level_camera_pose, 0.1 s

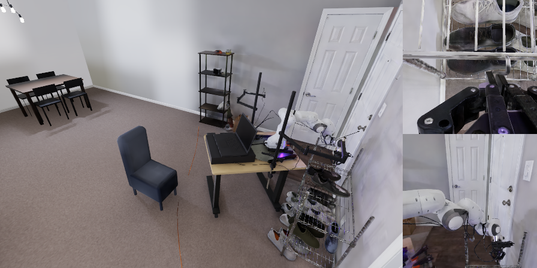R 1493 1409 1603, -24 88 -42, -86 1 51, 6. Camera 1211, 0 52 85, 100 0 0
R873852651476588458414501551006

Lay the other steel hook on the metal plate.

R872847653474587459415500553000
